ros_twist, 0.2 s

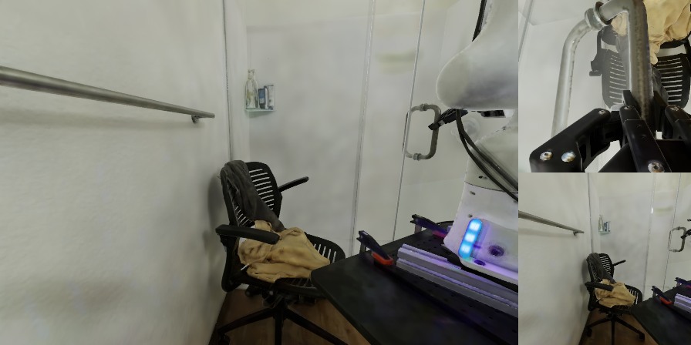R 393 321 394, -51 56 -65, -74 -67 0, 20. Camera -574 -150 406, 40 89 -21, 91 -41 -3

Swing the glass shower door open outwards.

twist: {linear: {x: 0.004, y: -0.137, z: 0.000}, angular: {x: 0.03, y: -0.01, z: 0.24}}
gripper: {position: 0.000}
